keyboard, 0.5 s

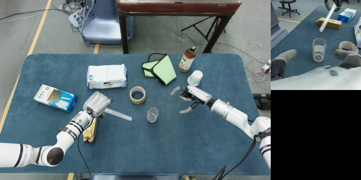R 184 712 248, -86 40 -32, -35 -1 94, 80, tips -6 81 139, -10 149 145, -19 82 91, -37 86 78, -52 84 64. L -150 738 224, 6 100 6, 30 -8 95, 19, tips -30 95 114, -26 112 152, -7 82 92, 3 93 75, 22 93 73. Camera 895, -1 91 40, 100 1 0

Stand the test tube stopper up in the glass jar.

R> z6 L> d60 r63 w21 i10 e14 j12 x19
